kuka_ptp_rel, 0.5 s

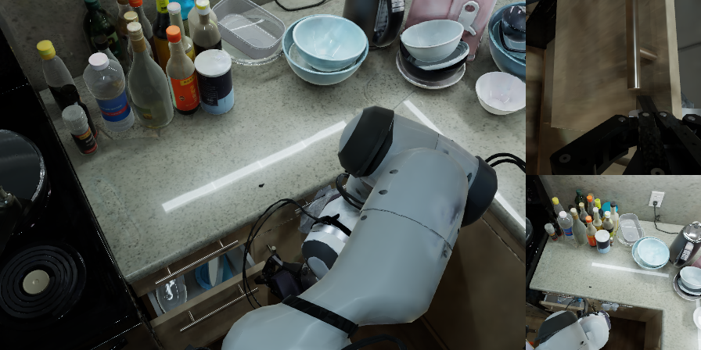R joints -28 77 15 -112 96 147 -73, 388 82 -198, 25 70 -67, 65 39 65, 1. Camera -118 73 1030, 55 0 -83, 1 -100 0

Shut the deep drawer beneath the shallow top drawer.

PTP_REL {A1 -0.15, A2 2.61, A3 2.06, A4 3.64, A5 3.33, A6 -1.54, A7 -5.00}
GRIP(0.4)
